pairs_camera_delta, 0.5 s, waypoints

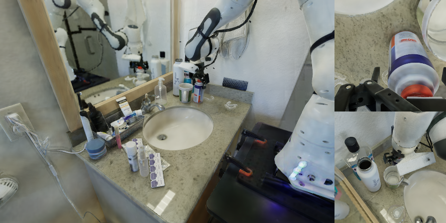R 205 -157 1047, 17 80 57, -57 -39 72, 87. Camera 499, -1 -86 -51

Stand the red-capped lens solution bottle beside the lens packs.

position x=+0 y=+2 z=+3 rotation rx=+0.6 ry=-0.4 rz=+0.6
